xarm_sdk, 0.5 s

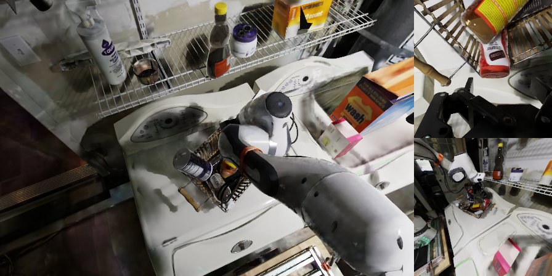R 580 -109 186, 44 0 -90, 15 99 7, 84. Camera 196 184 909, 45 -20 -87, -40 -91 0
arm.set_servo_cartesian([579.5, -109.0, 185.5, 175.5, 25.9, 169.6])
arm.set_gripper_position(850)

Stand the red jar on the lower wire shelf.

arm.set_servo_cartesian([585.0, -109.7, 186.6, 175.6, 26.0, 169.9])
